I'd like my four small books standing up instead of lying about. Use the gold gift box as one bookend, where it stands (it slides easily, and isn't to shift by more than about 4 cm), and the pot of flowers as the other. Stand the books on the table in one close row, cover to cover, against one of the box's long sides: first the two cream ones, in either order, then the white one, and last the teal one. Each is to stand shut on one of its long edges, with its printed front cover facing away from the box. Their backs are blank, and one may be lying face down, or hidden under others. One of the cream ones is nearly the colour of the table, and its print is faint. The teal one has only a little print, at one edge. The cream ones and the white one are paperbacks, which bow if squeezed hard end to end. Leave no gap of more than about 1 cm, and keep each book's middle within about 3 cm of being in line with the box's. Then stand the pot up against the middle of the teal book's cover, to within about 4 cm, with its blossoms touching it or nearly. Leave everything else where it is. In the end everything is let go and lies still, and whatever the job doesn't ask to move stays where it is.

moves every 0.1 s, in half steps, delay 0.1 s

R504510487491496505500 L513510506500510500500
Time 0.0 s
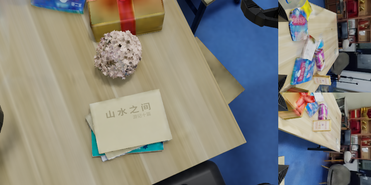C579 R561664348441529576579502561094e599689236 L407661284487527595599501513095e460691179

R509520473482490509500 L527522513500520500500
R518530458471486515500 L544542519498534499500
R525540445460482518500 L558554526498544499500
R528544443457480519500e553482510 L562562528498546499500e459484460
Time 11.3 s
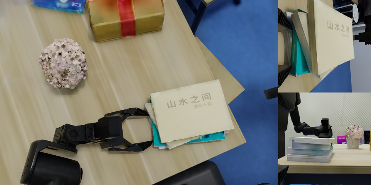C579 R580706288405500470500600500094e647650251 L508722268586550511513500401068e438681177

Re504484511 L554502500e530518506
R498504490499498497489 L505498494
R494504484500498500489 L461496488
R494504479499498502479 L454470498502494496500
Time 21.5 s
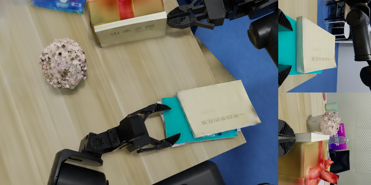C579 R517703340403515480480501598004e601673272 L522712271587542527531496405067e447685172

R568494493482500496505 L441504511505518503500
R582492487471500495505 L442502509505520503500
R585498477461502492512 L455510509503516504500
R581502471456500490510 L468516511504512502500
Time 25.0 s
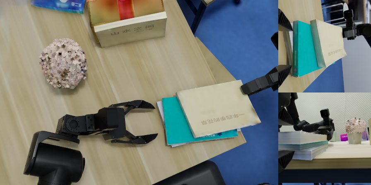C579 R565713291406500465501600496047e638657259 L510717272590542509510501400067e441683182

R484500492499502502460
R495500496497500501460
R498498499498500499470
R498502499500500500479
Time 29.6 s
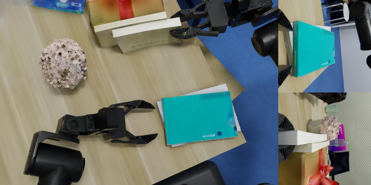C579 R518703335403514480480500598022e605675268 L510717272590542509510501400067e441683182

R522498504500500500510 L540500504
R544494510 L540498504
R556492517 L538498505500498500500
R556494517 L538498505
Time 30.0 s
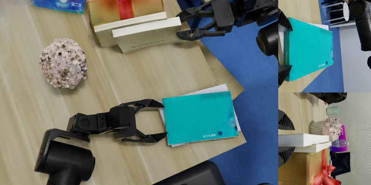C579 R523704335403515480479500598032e607674268 L517718273590542510510500401067e444685183

R532494511501502503486 L538500503
R512492508501502503486 L541500502500498500500
R501492503501500503478 L539498501
R501492503501500503484 L539498501501498498500
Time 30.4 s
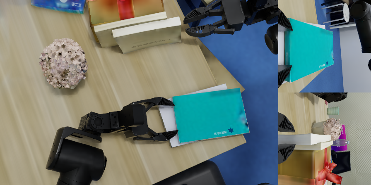C579 R529704337403515480480501598020e609674269 L524718275590543511512500401067e447686184

R476492499501502503490 L508500497
R450490493 L476498490
R436494484 L455498491
R436498484 L456498494
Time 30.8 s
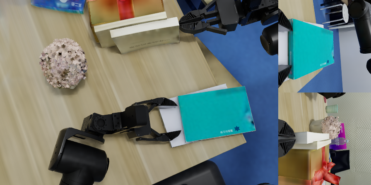C579 R523703336403515482481500598004e608674268 L524717274590542512513500401067e447686184

R461498490 L476500495
R485496495 L490502497
R497496501
R497496501
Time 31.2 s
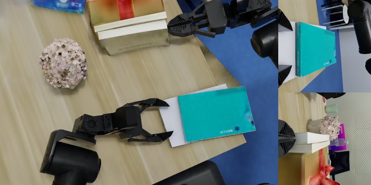C579 R517703334403515481481500598003e605676268 L520717274590542512513501401067e445685182

R497496501
R497496501
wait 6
R519498498496500498500 L478500491500494500500
R537494498494500499500 L452500483500490500500
R569498491481502497505 L448504483502488501500
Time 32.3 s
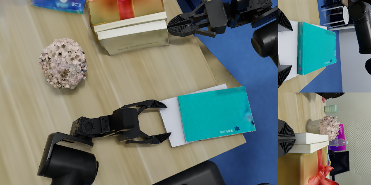C579 R518702334403514480480502598003e607675267 L517717272590542514515500401067e444685180

R586502484470504497505 L456506485502488501500
R593510474462504495512 L478520491500492500500
R587514467455504496511 L493530496500494500500
R586516464452504494516 L502522501
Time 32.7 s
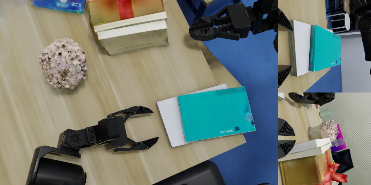C579 R534702331403511480483524595010e618673263 L509720270588542520522501402067e442683173

R587516463452506494511 L503508499
R586516462452506494516
R582518460452504494512
R578518458452504494516
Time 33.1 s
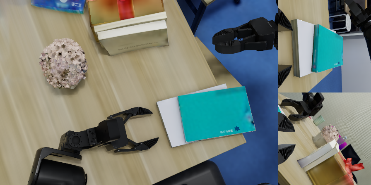C579 R551705323402507480488557581027e629668257 L510722270588542521523501403067e442683173

R573520456452506494511
R566522448452506494511
R559522444452504494507
R552524439452504494509
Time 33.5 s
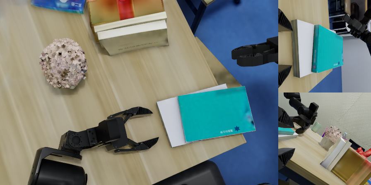C579 R564709313402504482493582557041e636663252 L510722270588542521523501403067e442683173

R547526436452504494506
R545528431450506493508
R542528432451506496506
R530526434456504494507e513496473
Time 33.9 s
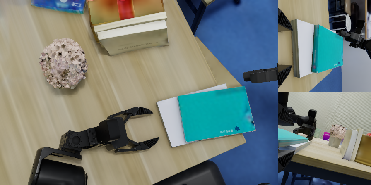C579 R573714300401501484497597524049e641660248 L510722270588542521523501403067e442683173

R516524441462504495505
R482512455477504498500
R456508463487502500500
R469498481
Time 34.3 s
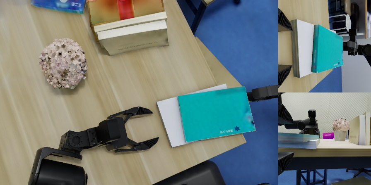C579 R572718289401501487500600502055e643660243 L510722270588542521523501403067e442683173

R492498494
hold
hold
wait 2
R492500498500500500489
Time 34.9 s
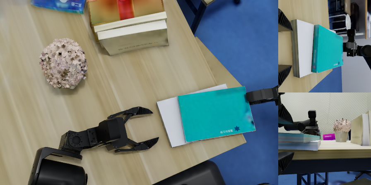C579 R570718288401499487499600501055e642662241 L510722270588542521523501403067e442683173

R479500497498500499489
R471500495500500500480
R470498497500500500485
R482496500500500500460
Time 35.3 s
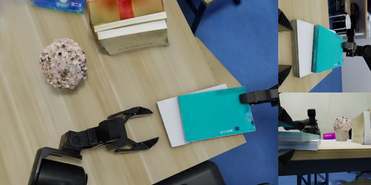C579 R566719287401500487500600500040e642663240 L510722270588542521523501403067e442683173

R493496501501500503463
R499498502502500501474
R500502500500500500481
R500502500500500500481
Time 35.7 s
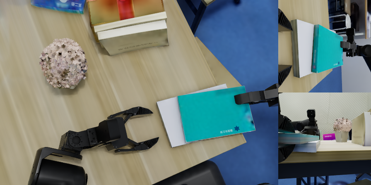C579 R564718287401500487500600500020e641663240 L510722270588542521523501403067e442683173

R500502500500500500481
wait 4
R496486507
R493472514
R482472547
R468482574
R459490589501498503490 L512502508500496500500
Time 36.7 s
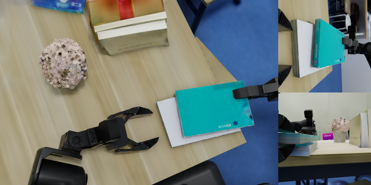C579 R562716292401501487501600500020e639664244 L510722270588542521523501403067e443683173

R457492588 L523504516500490500500
R458488591501498503490 L534504512498492499500
R458490591 L534504508
R467488573500498504490 L536502504
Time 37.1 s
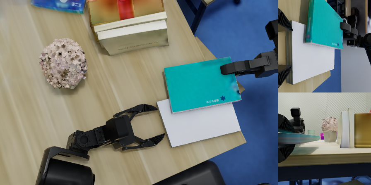C579 R554716310401502485502600500020e629667259 L514722273587542525528501404067e445685173

R474488554 L536500504500504500500
R486492529 L540500500500506500500
R495492511 L538502501500506500500
R499494502 L538504501500506500500
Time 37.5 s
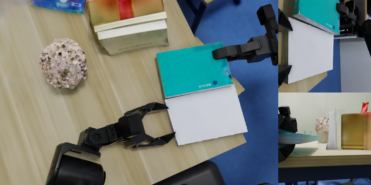C579 R550716318401501484501600500020e620667268 L522722274588542523525501403067e448686175

R499492502 L538504501499506502500
R499490502 L508498497
R499490502 L478490494
R499492502 L459486493
